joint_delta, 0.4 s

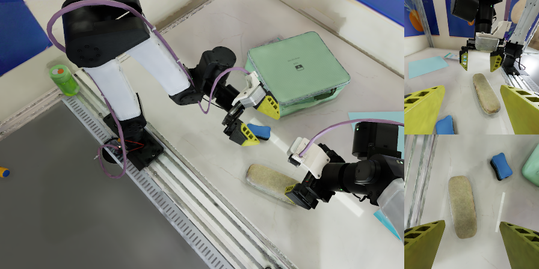R joints 33 82 54 -48 -24 -64, 205 -96 99, -3 47 -88, 99 16 5, 84. L joints -27 87 20 54 56 8, 220 32 142, 10 -99 -14, -99 -11 7, 85. Camera -89 -55 692, 31 30 -90, 71 -70 1

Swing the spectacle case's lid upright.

R520517507454461424499 L485508504537588519499
